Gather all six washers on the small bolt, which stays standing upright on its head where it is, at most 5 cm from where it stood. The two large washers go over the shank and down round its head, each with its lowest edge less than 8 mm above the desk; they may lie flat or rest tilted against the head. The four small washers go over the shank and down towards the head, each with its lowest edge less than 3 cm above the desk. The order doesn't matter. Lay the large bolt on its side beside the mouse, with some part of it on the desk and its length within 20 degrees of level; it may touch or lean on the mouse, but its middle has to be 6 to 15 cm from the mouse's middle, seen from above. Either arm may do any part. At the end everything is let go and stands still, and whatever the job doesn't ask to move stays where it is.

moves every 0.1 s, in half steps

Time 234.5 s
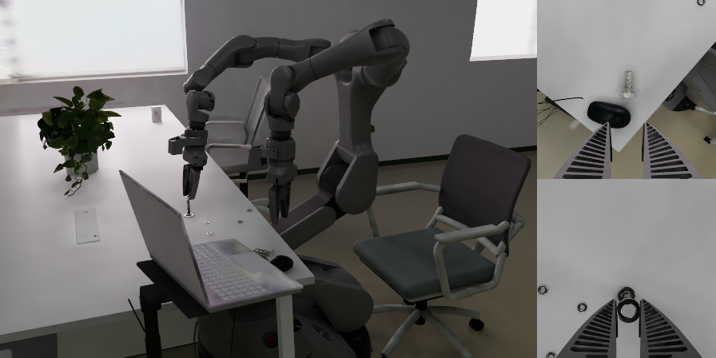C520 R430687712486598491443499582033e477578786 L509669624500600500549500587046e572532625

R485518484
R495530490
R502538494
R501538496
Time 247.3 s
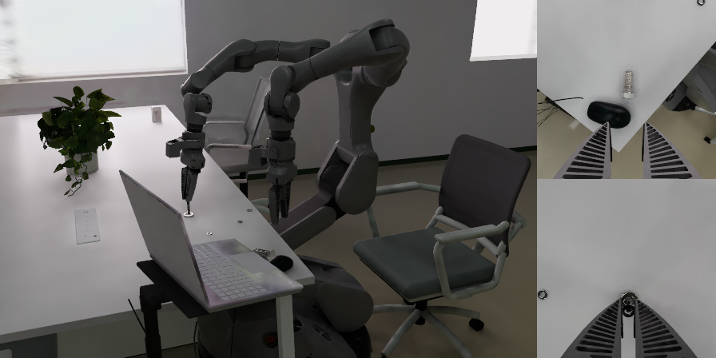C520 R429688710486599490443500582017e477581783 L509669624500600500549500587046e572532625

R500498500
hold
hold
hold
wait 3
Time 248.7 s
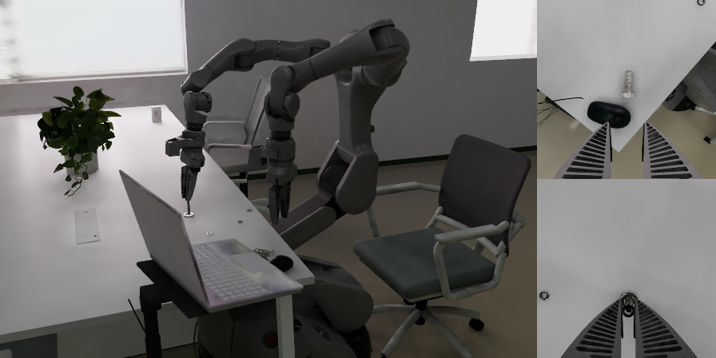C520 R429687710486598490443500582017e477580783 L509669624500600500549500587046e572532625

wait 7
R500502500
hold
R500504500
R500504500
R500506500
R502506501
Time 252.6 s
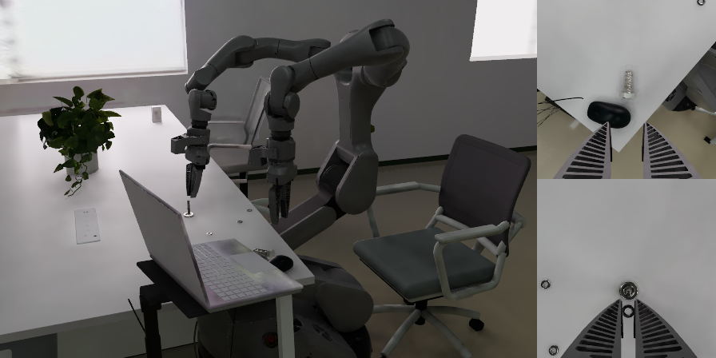C520 R433686713486599490443500582017e477578789 L509669624500600500549500587046e572532625

hold
hold
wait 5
R493500495
R487500489
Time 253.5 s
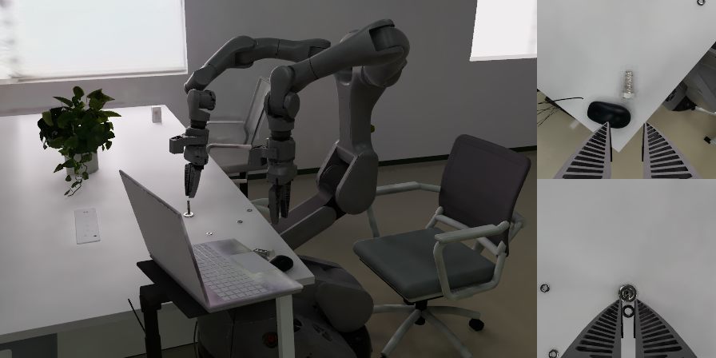C520 R431686712486598490444500583017e477578788 L509669624500600500549500587046e572532625

R488502487
R488502487
R490502488
R495504490
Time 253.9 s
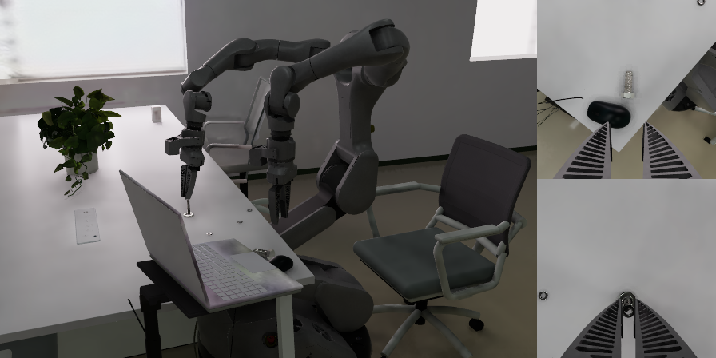C520 R428687710486598490444500583017e477580784 L509669624500600500549500587046e572532625

R500504494
R503504497
R503502497
R503500497
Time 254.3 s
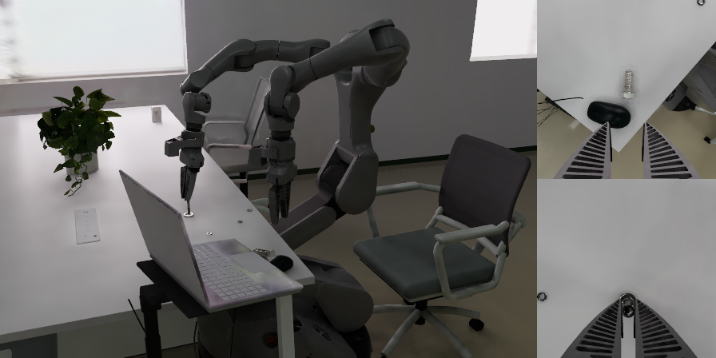C520 R428687710486599490444500583017e477580783 L509669624500600500549500587046e572532625

hold
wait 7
R501502498
hold
R500502500
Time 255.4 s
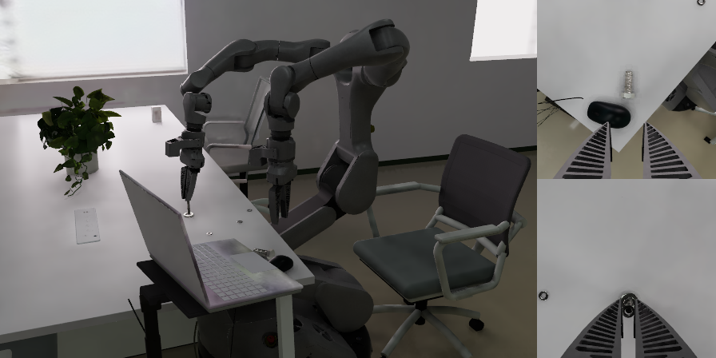C520 R429688710486599490443500582017e478581783 L509669624500600500549500587046e572532625

R499502502
R500504500
R500504500
R498504499
R498504499
R498504499
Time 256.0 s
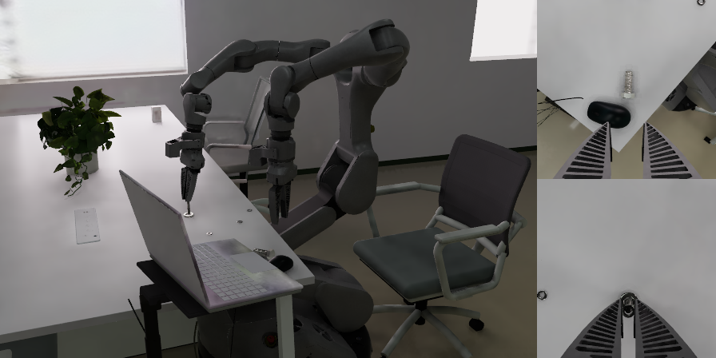C520 R429688710486599490443500582017e478581783 L509669624500600500549500587046e572532625

R498506499
R496506499
R496508499
R498510499
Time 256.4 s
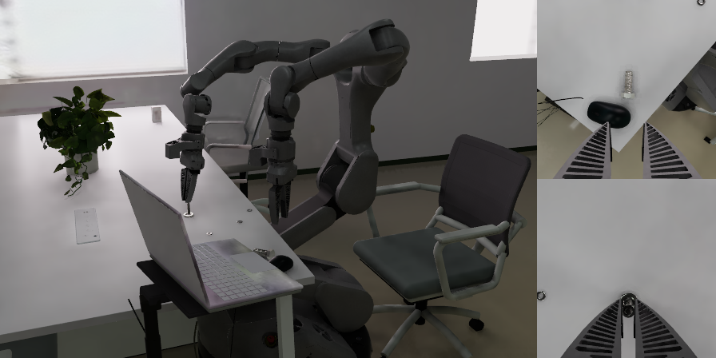C520 R429689710486599490443500582017e478582782 L509669624500600500549500587046e572532625

R498512499
R497512501
R497512501
R497512501
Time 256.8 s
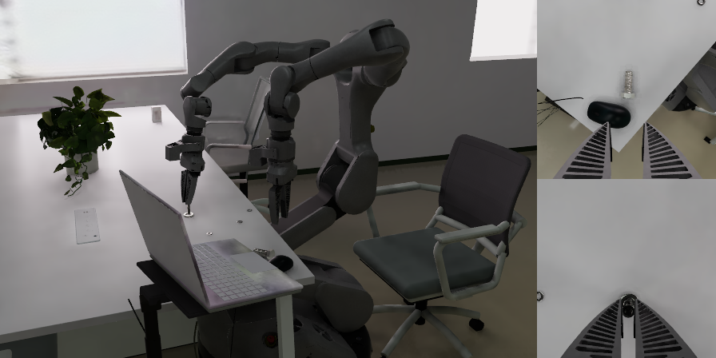C520 R429691710486599490443500582017e478583782 L509669624500600500549500587046e572532625

R497512501
R497514501
R497514501
R497514501
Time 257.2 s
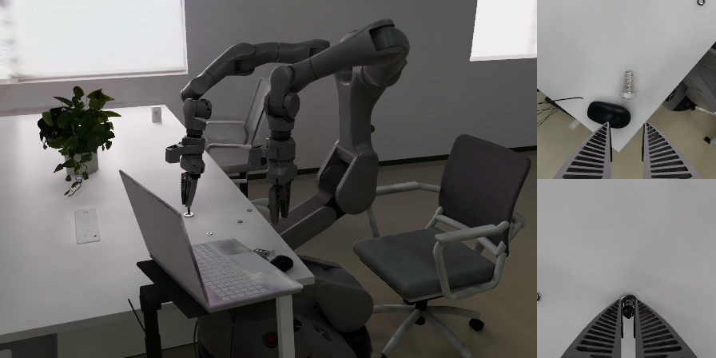C520 R429693710486599490443500582017e478584782 L509669624500600500549500587046e572532625

R497512501
R497512501
R497514501
R497512501
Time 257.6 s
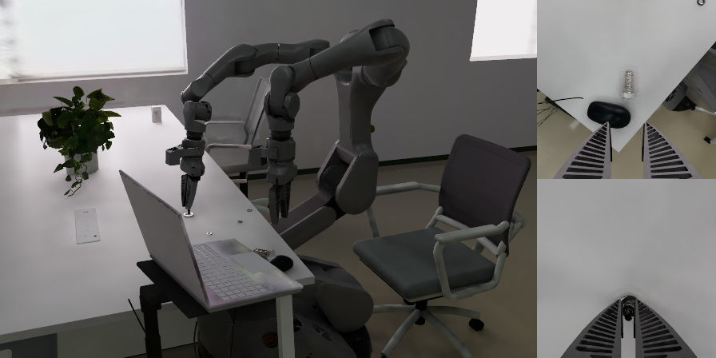C520 R429695709486599490443500582017e478585781 L509669624500600500549500587046e572532625

R499508504
R497506503
R497504501
R497504501
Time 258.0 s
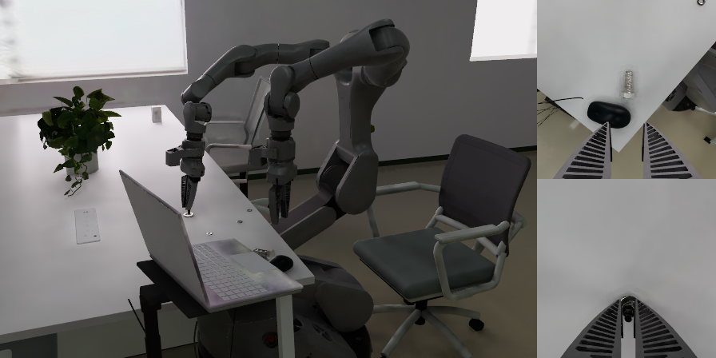C520 R429696710486599490443500582017e478585781 L509669624500600500549500587046e572532625

hold
hold
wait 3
R500500500500500500516
R500500500500500500516
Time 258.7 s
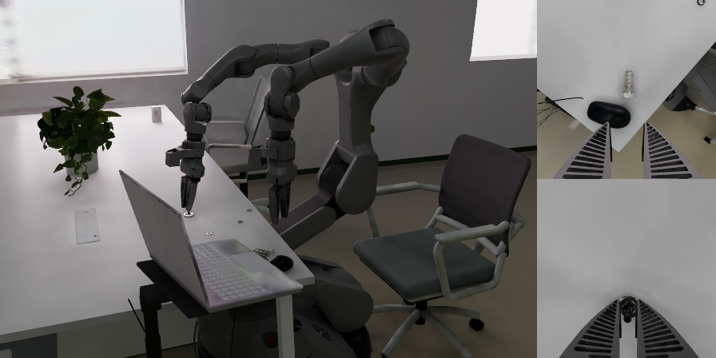C520 R428696710486599490443500582026e478585781 L509669624500600500549500587046e572532625

R500500500500500500511
hold
hold
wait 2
R500484500
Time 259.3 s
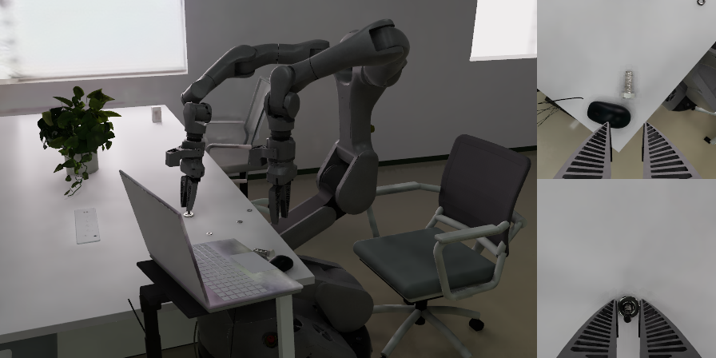C520 R428696710486599490443500582031e478585781 L509669624500600500549500587046e572532625

R500468500
R500448500
R503436499
R512452479499498502500
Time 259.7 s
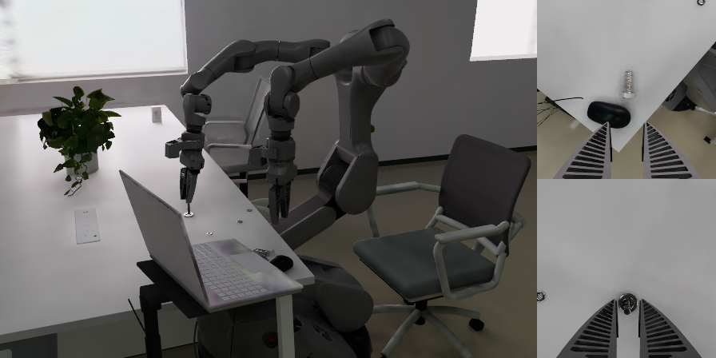C520 R429688710486599491443500582031e478581782 L509669624500600500549500587046e572532625

R523474460499494504500
R543500428497490503500
R555516407495488502500
R567530392494486504500e515540448
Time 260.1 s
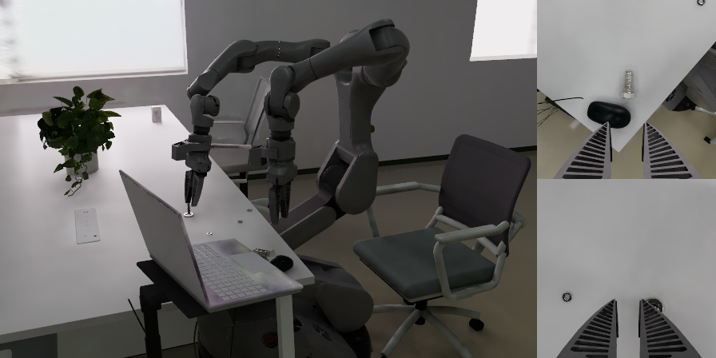C520 R436688695483598487438500579031e479582776 L509669624500600500549500587046e572532625

R571536388496486505500e520546439
R574544397497484503500
R565538403494484504500
R549536424495490502500
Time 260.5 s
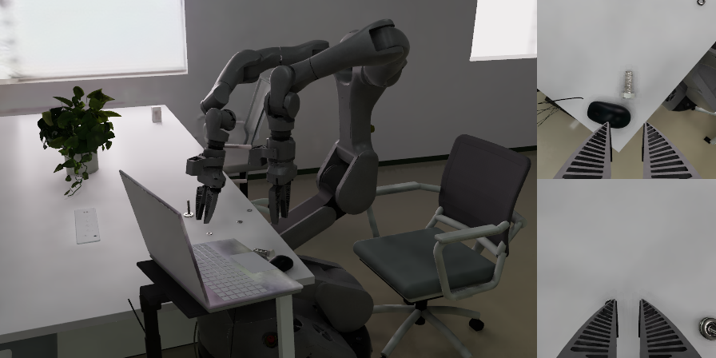C520 R448695676481597483431500572031e483589766 L509669624500600500549500587046e572532625

R534538448
R518532475
R510528491
R503518499
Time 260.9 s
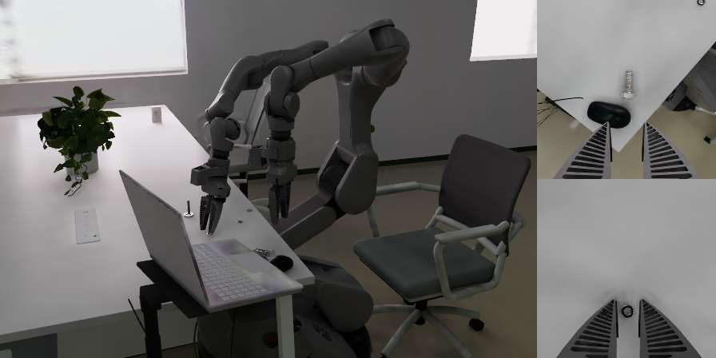C520 R451701671482597482430500571031e486593761 L509669624500600500549500587046e572532625

R502512501
R502506501
hold
hold
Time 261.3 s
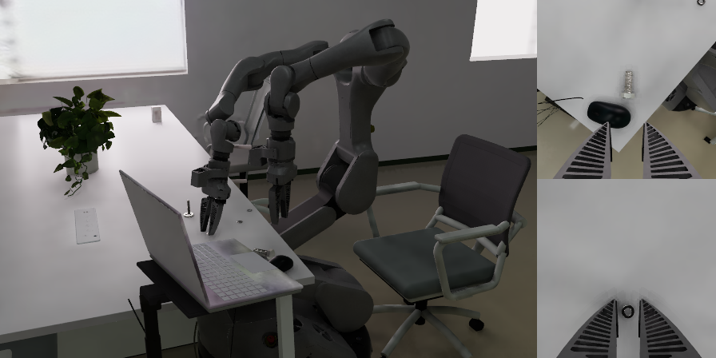C520 R451702671482597482430500572031e486594760 L509669624500600500549500587046e572532625

hold
R500502500502500501492
R501504498500500500492
R500504500500498500495
hold
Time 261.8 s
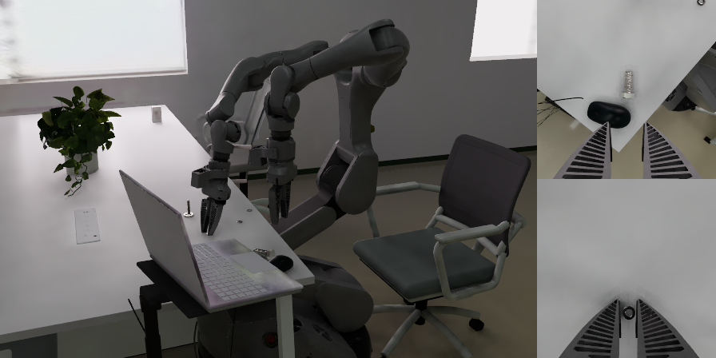C520 R451703671481596481430500571023e487594760 L509669624500600500549500587046e572532625

hold
hold
hold
hold
R502502501
hold
hold
hold
hold
hold
R500502500
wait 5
R500502500500500500488
R500502500500500500488
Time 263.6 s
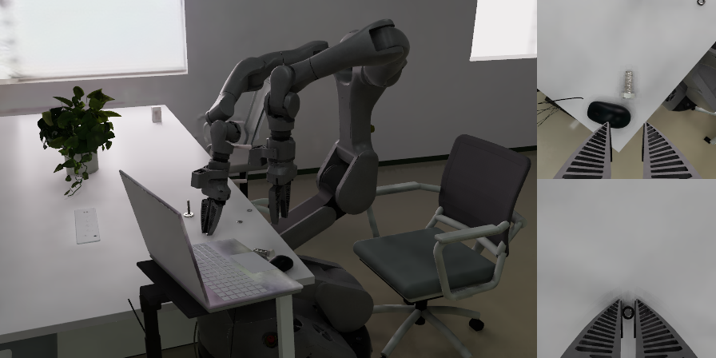C520 R451703671481597482430500571015e487594760 L509669624500600500549500587046e572532625

R501502498500500500494
hold
hold
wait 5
R501486504
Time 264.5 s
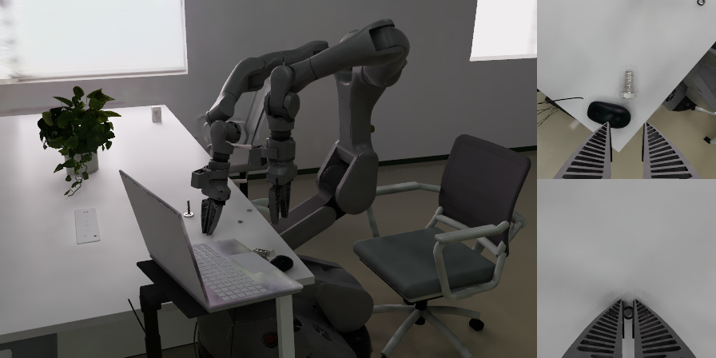C520 R451703671481597482429500571013e486594761 L509669624500600500549500587046e572532625

R497472508
R484450532501506498500
R472436554501510496500
R455434583504514495500
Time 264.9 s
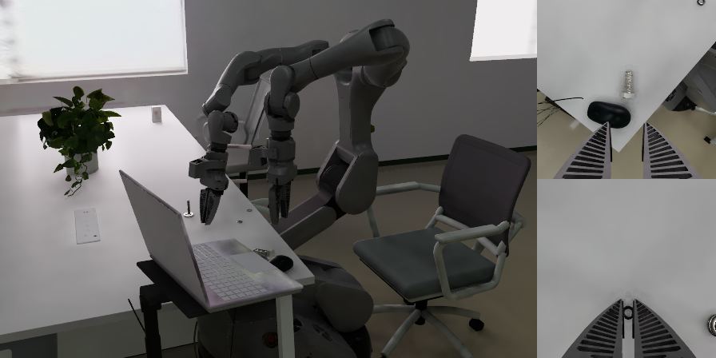C520 R448695680483597484432500574013e482589767 L509669624500600500549500587046e572532625

R446436600504516495500
R440442610504516495500
R442446613504516495500
R447466604503512497500
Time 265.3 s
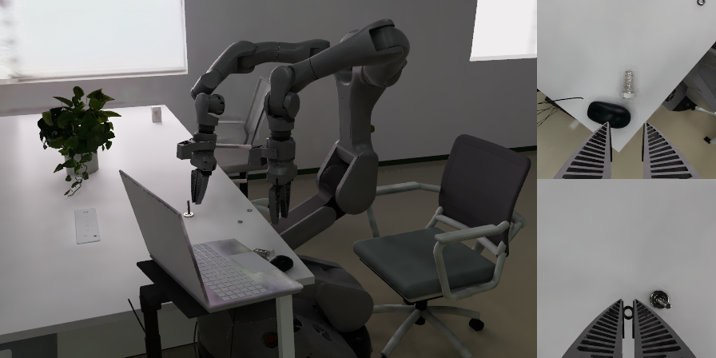C520 R438686700485598489440500580013e478582781 L509669624500600500549500587046e572532625

R454482590501510496500
R468496563501506498500
R476500542
R491504520
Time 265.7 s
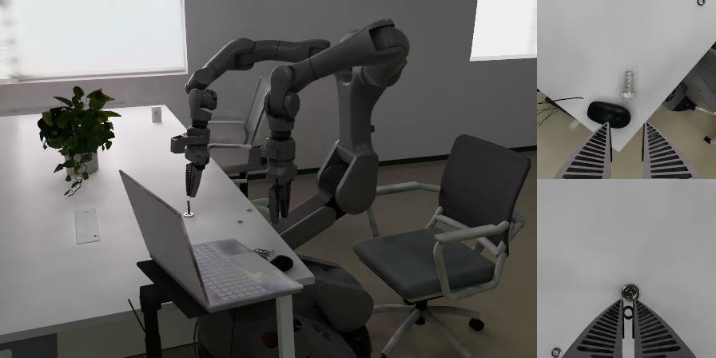C520 R433685712485598490443500582013e477580789 L509669624500600500549500587046e572532625

R495506509
R499504502
Re499492496
Re499490496
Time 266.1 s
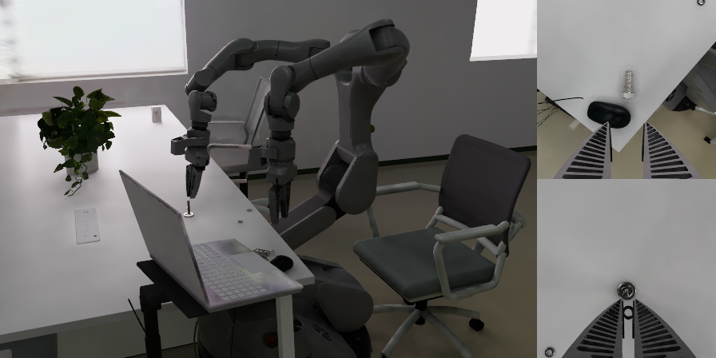C520 R432687714486599491443499582013e477580790 L509669624500600500549500587046e572532625

R496492492
R499492491
R500494494
R499496496
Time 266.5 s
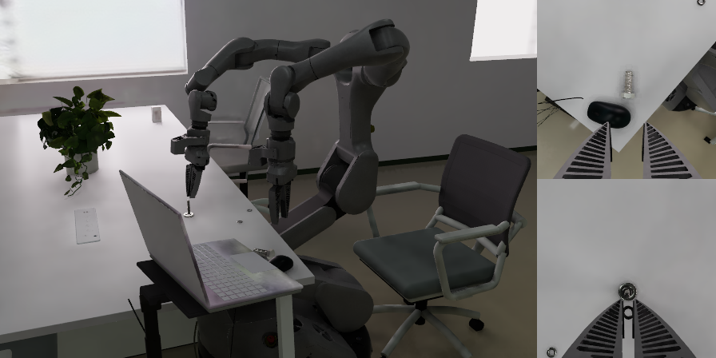C520 R432686713486598490443500582013e477580789 L509669624500600500549500587046e572532625

R497496497
hold
hold
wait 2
R495500496
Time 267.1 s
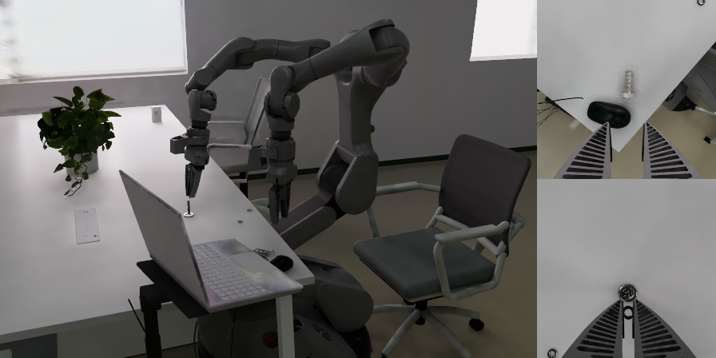C520 R432686712485598490443500582013e477580789 L509669624500600500549500587046e572532625

R489500490
R486502486
R485506488
R490508492
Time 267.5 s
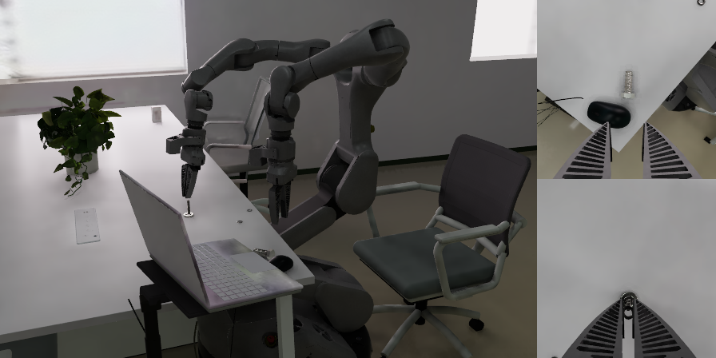C520 R429686710485598490443500582013e477580785 L509669624500600500549500587046e572532625

R493510495
R498510499
R501510503
R501508503
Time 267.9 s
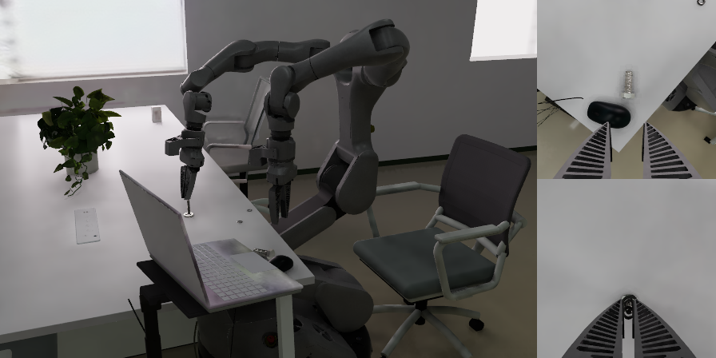C520 R428687709485598490443500582013e478581783 L509669624500600500549500587046e572532625

R499506502
R499504502
R501504504
R501504504
R499504504
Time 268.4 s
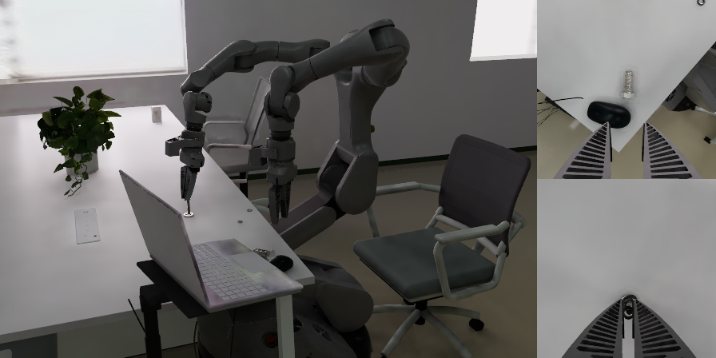C520 R428687709485598490443500582013e478581783 L509669624500600500549500587046e572532625

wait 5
R502500501
R500502500
R500502500
R500504500
hold
R500504500
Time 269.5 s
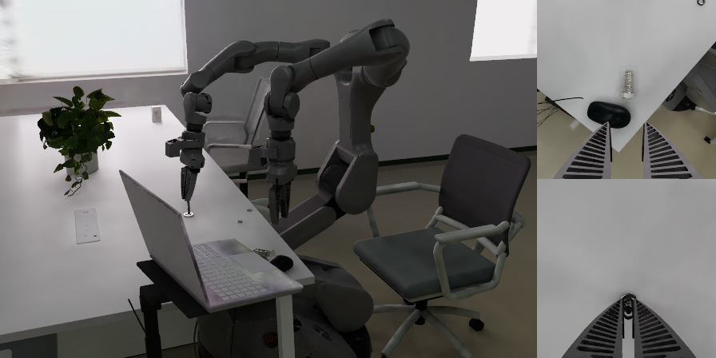C520 R429688710486598490443500582013e478582783 L509669624500600500549500587046e572532625

R498504499
R498504499
R500500500
hold
hold
R500498500
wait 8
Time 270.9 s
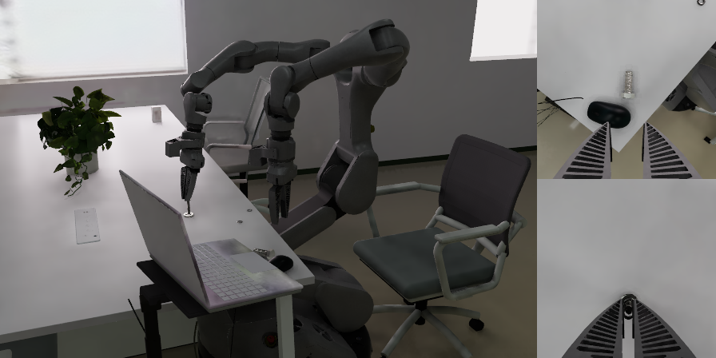C520 R428688709485598490443500582013e478582783 L509669624500600500549500587046e572532625

hold
hold
R500498500
R500496500
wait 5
R499500502
R499502502
R500504500
R500504500
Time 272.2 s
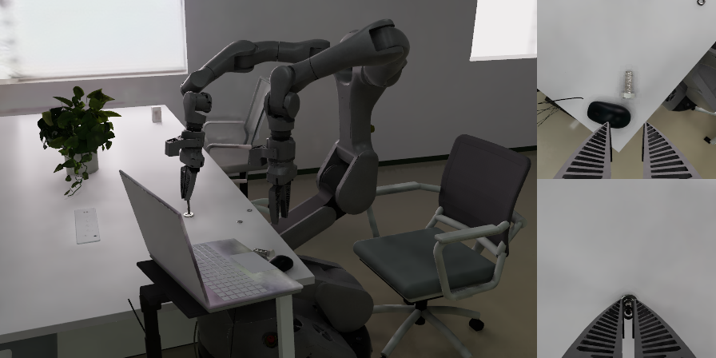C520 R428687709485598490443500582013e478582783 L509669624500600500549500587046e572532625

R502506501
R502506501
R501506503
R499508502
R499508502
R497508501
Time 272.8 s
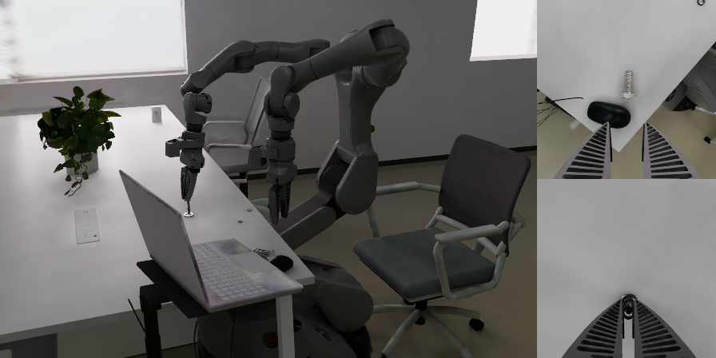C520 R428688709486598490443500582013e478582783 L509669624500600500549500587046e572532625

R497508501
R499512502
R500500500
R500500500
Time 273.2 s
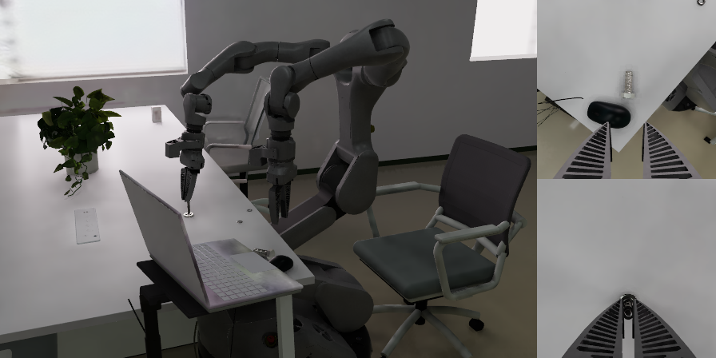C520 R428688710485598490443500582013e478582783 L509669624500600500549500587046e572532625

hold
hold
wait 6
R500490500
R500480500
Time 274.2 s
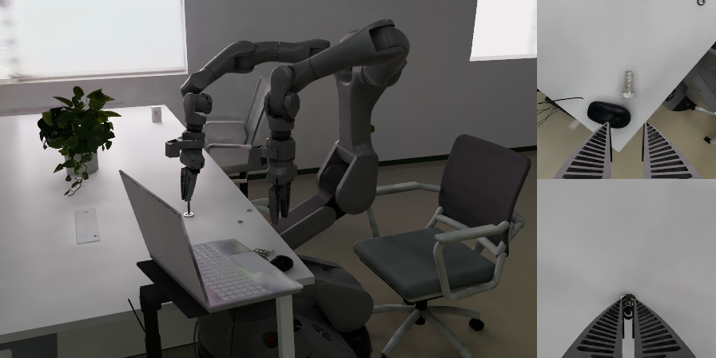C520 R428688710485598490443500582013e478582784 L509669624500600500549500587046e572532625

R507476505
R516480510
R517488511
R515496512
